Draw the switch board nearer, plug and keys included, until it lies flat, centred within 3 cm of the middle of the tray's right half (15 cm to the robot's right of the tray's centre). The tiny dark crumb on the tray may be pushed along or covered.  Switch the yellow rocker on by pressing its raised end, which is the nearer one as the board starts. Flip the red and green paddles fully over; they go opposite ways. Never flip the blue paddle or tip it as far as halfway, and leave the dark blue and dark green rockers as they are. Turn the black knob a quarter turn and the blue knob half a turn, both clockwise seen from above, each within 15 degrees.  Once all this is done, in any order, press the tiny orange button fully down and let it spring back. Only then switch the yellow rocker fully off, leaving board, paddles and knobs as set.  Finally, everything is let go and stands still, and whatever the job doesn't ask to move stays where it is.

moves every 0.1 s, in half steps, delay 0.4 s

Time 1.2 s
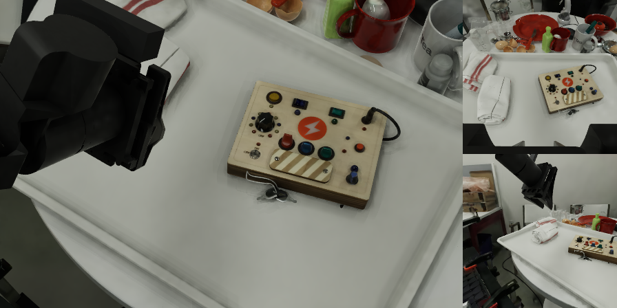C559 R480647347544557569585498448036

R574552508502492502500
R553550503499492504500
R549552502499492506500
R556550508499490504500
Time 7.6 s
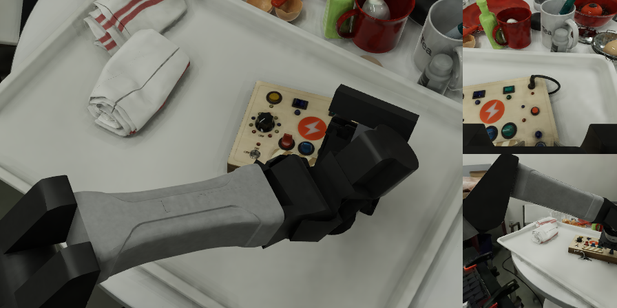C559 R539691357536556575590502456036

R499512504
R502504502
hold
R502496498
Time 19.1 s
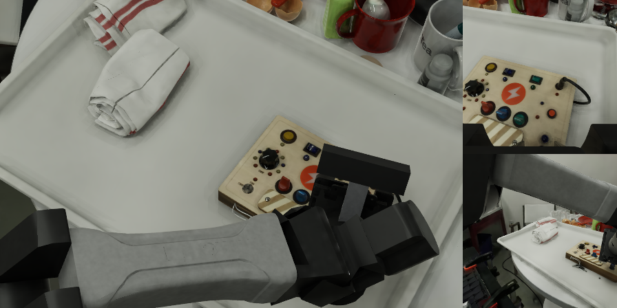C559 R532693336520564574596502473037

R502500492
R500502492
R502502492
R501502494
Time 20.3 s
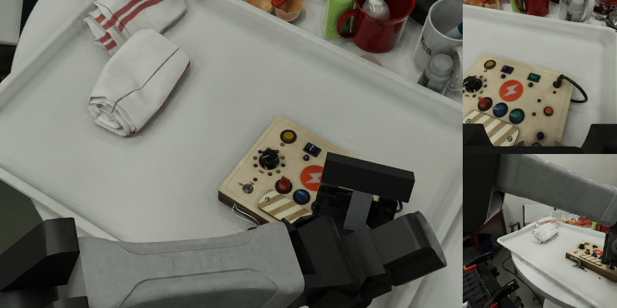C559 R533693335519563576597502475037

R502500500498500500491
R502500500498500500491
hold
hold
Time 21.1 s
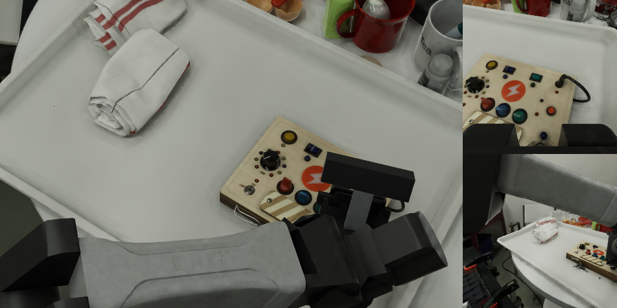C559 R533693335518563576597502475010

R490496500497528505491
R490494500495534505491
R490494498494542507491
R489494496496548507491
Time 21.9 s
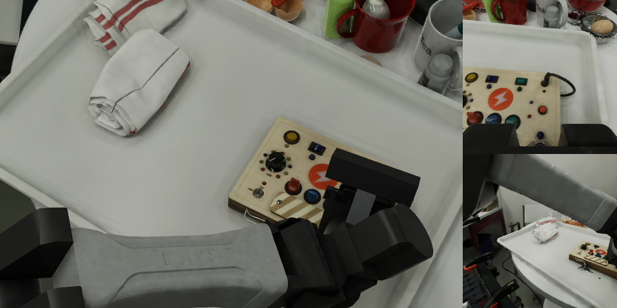C559 R538693336537559572589498455010

R477500485499562512491
R475500482499562512491
R471502482499562512491
R471504482500562510491
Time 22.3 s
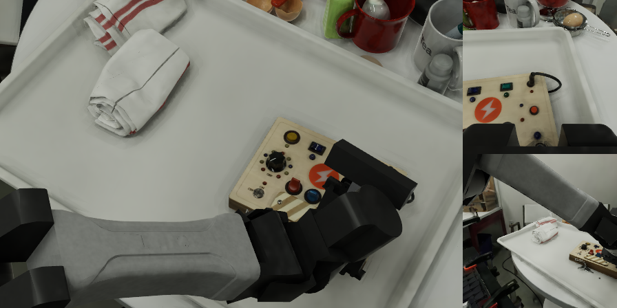C559 R538693336554559560575497434010

R471504482500562510491
R471506482502562511491
R470506479502562509491
R468508479500562508491
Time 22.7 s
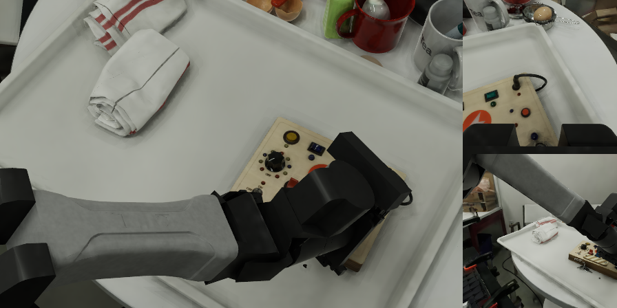C559 R537693335566561544557498418010

R466508478500560508491
R467508481500560508491
R469510481500560508491
R475510484499560506491
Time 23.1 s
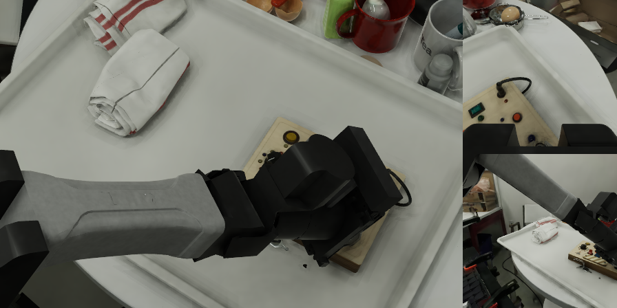C559 R537693334575561525533498406010

R483510486500560502491
R488510489498558498491
R488510491499556496491
R490510492499554496491
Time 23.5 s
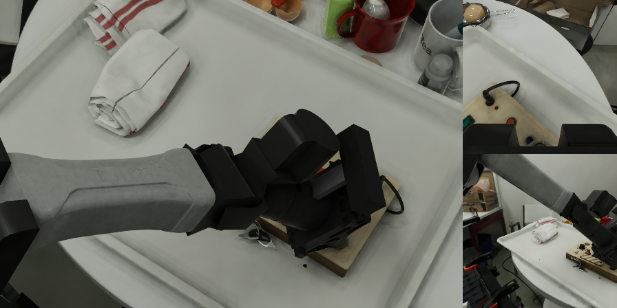C559 R533693332575566500502497400010

R495510497499548494491
R498508502499544494491
R503506507502532492491
R508504512504520491491
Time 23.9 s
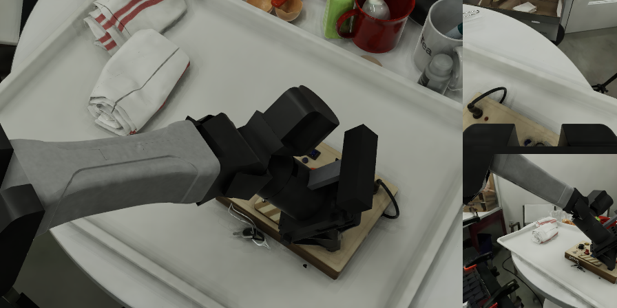C559 R531693331572566478476495403010

R509504516506512491491
R507502516506508493491
R503502515505506495491
R499502514505504497491
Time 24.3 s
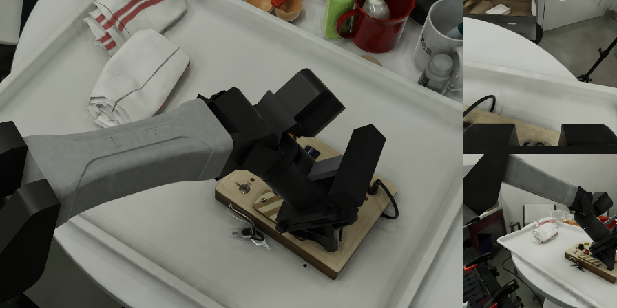C559 R531693331568565466461493408010

R497502514
R497504512
R497504512
R497504514
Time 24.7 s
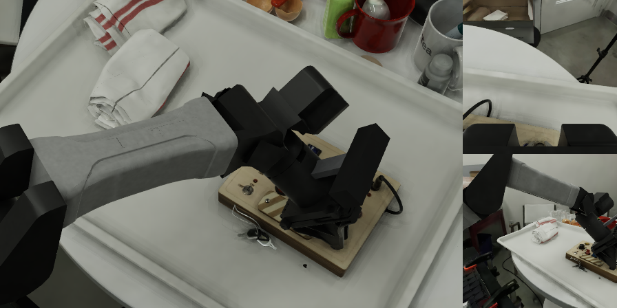C559 R533693332569564464458495410010

R497504512
R497502512
R496504511
R496502511
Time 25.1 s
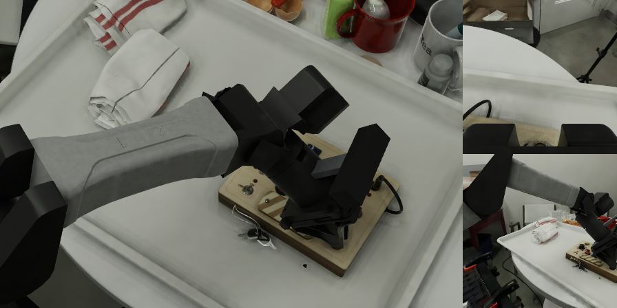C559 R533693332569563464457496410010

R496502509
R496504507
R497502505
R497504505
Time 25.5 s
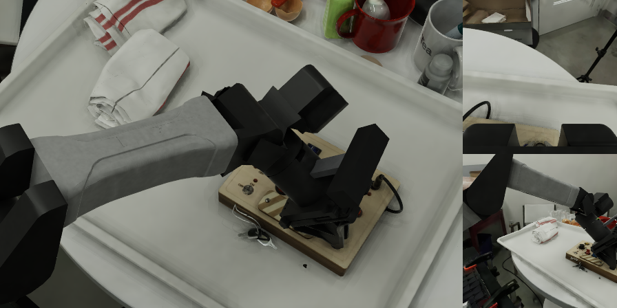C559 R533693332569563463455497411010

R497504503
R497504503
R497504503
R498504502
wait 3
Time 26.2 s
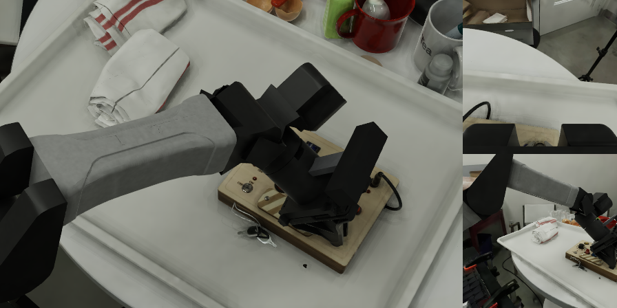C559 R533693333569563464456498410010

R498502500498498502540
R498502500498498502540
R498502498498500500538
R503500486496502499516
R505500477494504499500
R503500476494504499500
R504498480494504499500
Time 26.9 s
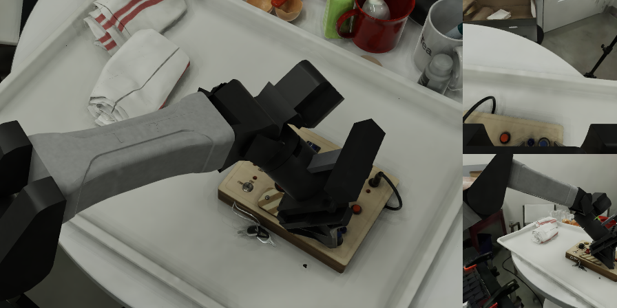C559 R532694335569564467458499409045

R512466492495490495500
R520436500494476490500
R522406505495462487500
R521376509497456485500
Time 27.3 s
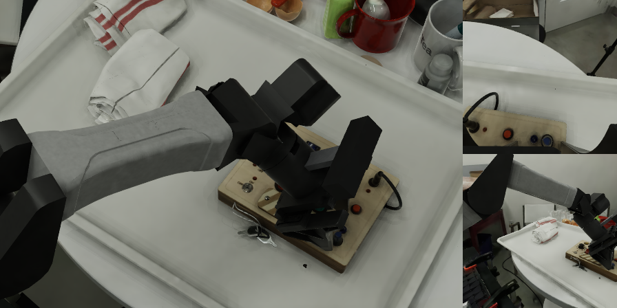C559 R532694336570564467459499409053

R514374509501454486500
R512386513503452486500
R495422515503450495500
R482454519500448502500
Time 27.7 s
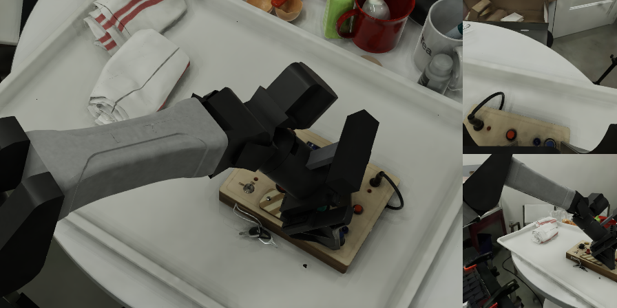C559 R534692336576560475472496404053

R474472527499446506500
R472470535501442504500
R473458541504442501500
R477446542506442499500
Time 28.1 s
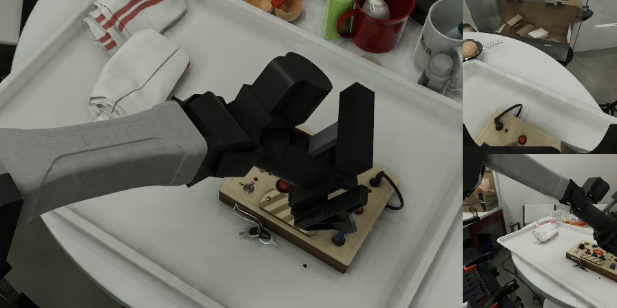C559 R535683338582557493494498400053

R479440542507442497500
R479442542509442496500
R477446542507442497500
R475450542507442497500
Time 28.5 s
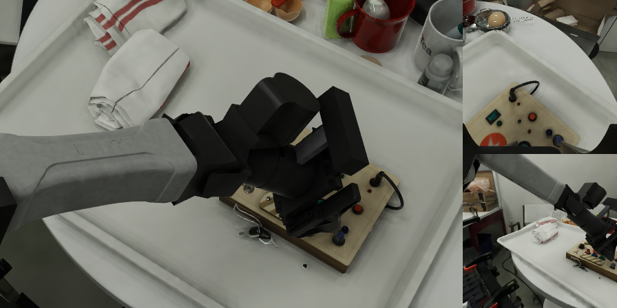C559 R529688342576563513520496402053

R473450539507442497500
R471452539507444497500
R472452537507444497500
R472450537505444497500
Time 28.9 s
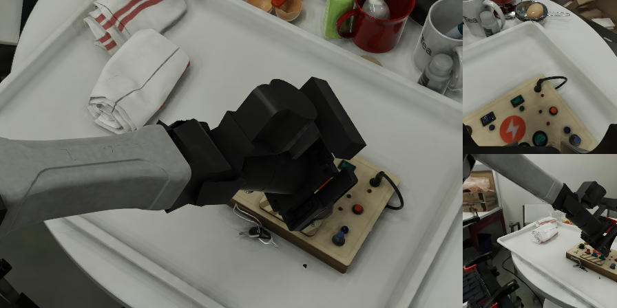C559 R526688346569565531542497409053

R475450540505444497500
R483444543508444493500
R492440547510442492500
R490452547510442494500
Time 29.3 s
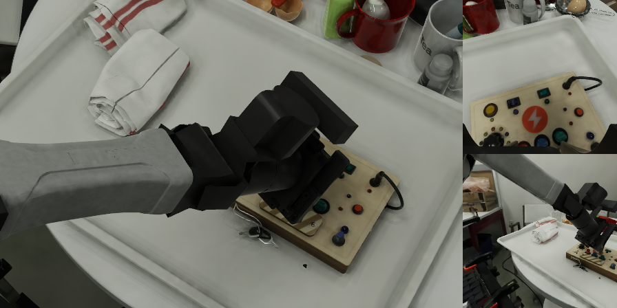C559 R519691351553569549567500426053

R488470545507444495500
R485488540505446497500
R491492531505460497500
R495486532508464493500
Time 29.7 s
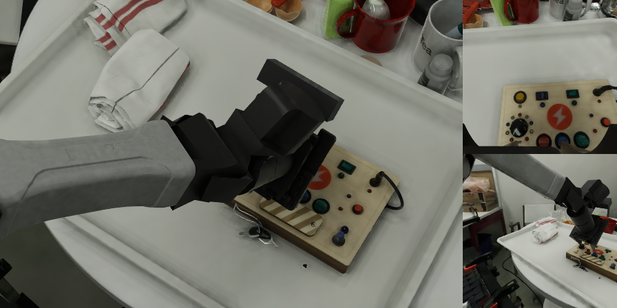C559 R514686356537570561585502447053

R497478532508466493500
R499476533508466493500
R502478529508476493500
R508478528508482491500
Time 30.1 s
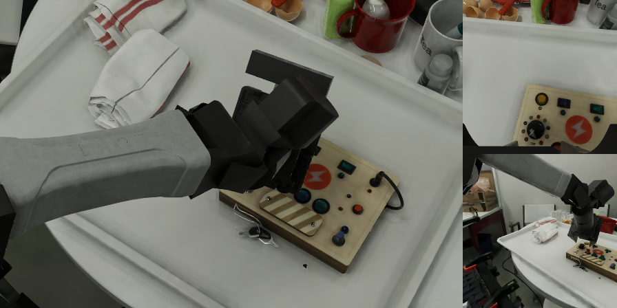C559 R511688360521571567594504466053

R511478525508486493500
R515476528508488493500
R515478528508488493500
R509480522506492493500
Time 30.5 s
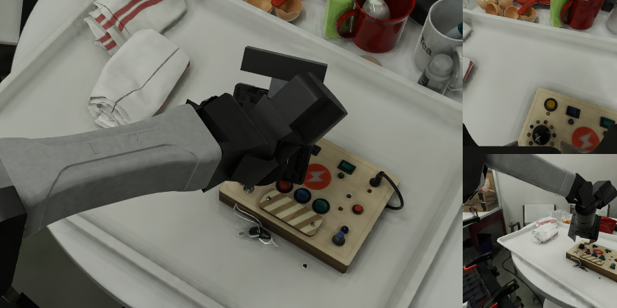C559 R510688362514571570597504477053

R506482518505494495500
R503484515505496497500
R503484515505496497500
R503484515505496497500
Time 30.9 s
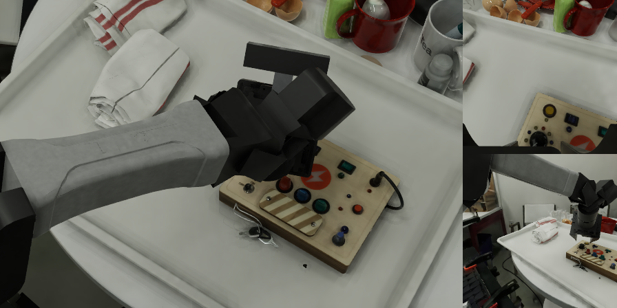C559 R512687363512569571598503481053

R503484517505496497500
R501486515
R499490512
R496496507
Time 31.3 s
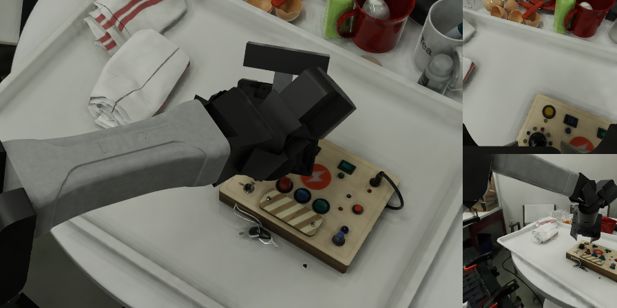C559 R512687364512569571598502482053

R497500503
hold
hold
hold
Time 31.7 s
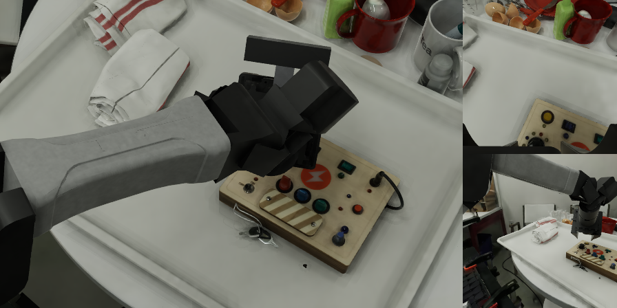C559 R513684365512568573599501483053

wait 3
R498508500498498502500
R498514500498494502500
R500522500498492500500
R500524500498490498500
R502516500498492498500
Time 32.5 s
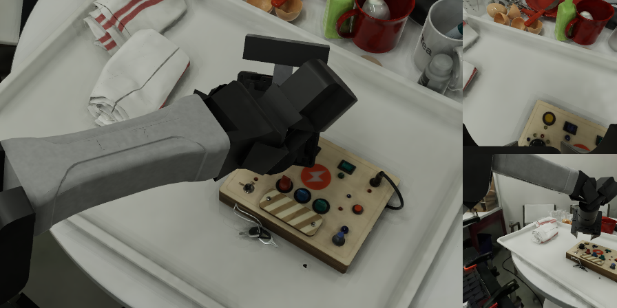C559 R512685365511568572599501484053

R502512500498494498500
R504508501
R504508501500496498500
R502508500
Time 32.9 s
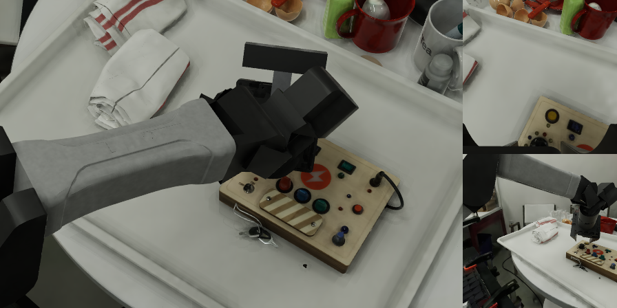C559 R511690365507570571599502488053

R502512500498496498500
R500514500
R502510498
R500506500
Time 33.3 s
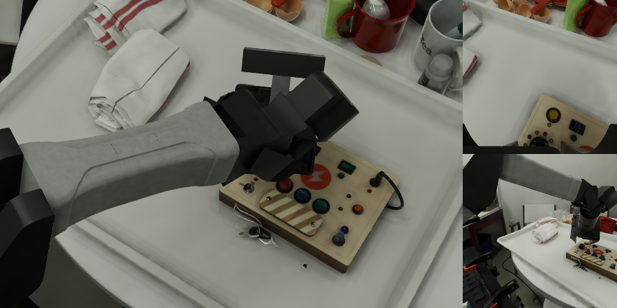C559 R512691365506570571599502490053

R500504500
R500504500
R500504500
R500504500
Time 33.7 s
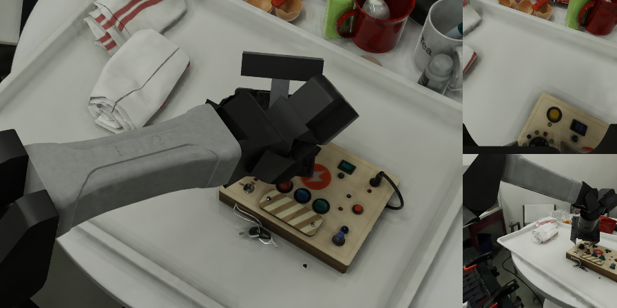C559 R512692365506570571600501491053

R500504500
R498506498
R498506498
R497506497
R497506497
R497506497
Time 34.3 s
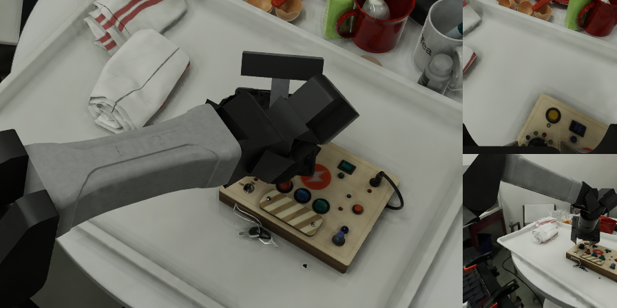C559 R512692365506570571600500491053

hold
hold
hold
hold
R500498500500500502460
